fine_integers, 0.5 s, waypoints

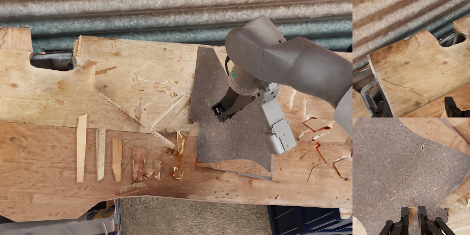R 490 -195 45, -2 3 -100, -50 86 4, 12. L 467 411 197, 74 -36 -57, -43 -90 1, 72. Camera 150 -2 845, 38 -10 -92, -4 -99 10
48996,-19541,4521,8187,-30185,-562,1194,46692,41059,19712,25426,-5580,13342,7240

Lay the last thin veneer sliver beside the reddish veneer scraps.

40994,-11887,4547,6066,-30664,-18,930,46692,41059,19712,25425,-5580,13342,7240
